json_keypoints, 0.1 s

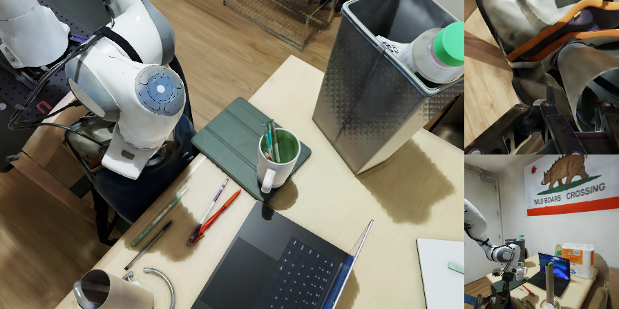R 449 -85 91, -40 -13 -91, 40 87 -30, 35. Camera 837 -195 758, -28 34 -90, 78 62 -1
{"arm": {"points": [497.5, -69.5, 199.7, 438.1, -108.6, 99.2, 459.8, -61.2, 82.8]}}

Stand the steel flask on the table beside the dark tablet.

{"arm": {"points": [497.8, -70.1, 198.3, 438.8, -107.5, 97.5, 458.9, -63.3, 82.1]}}
